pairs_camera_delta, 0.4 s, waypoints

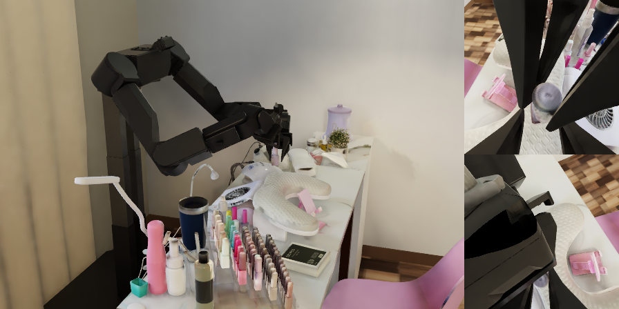R 150 -35 1818, 46 57 69, 70 25 -67, 15. L 155 12 1842, -14 82 -55, -99 -5 16, 37. Camera 848, 0 -94 -34

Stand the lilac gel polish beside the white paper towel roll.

R: position x=+0 y=-1 z=+0 rotation rx=+0.1 ry=+0.1 rz=+0.0 grip=-15 | L: position x=-1 y=+0 z=+0 rotation rx=+0.0 ry=+0.0 rz=-0.1 grip=-37
